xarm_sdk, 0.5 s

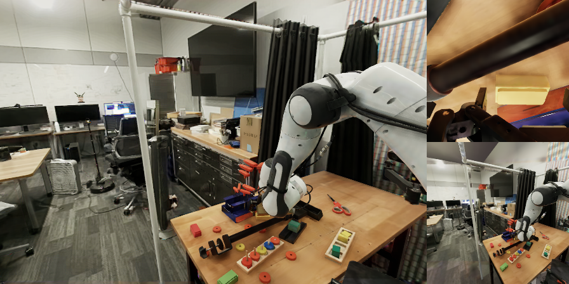R 581 -312 30, 27 -30 -91, 72 69 -1, 82. Camera 125 468 606, 69 -69 -24, -71 -70 -2
arm.set_servo_cartesian([581.0, -312.1, 30.3, -179.4, 23.8, 133.8])
arm.set_gripper_position(845)

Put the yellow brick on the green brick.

arm.set_servo_cartesian([588.5, -320.3, 15.1, -179.7, 24.0, 132.9])
arm.set_gripper_position(846)
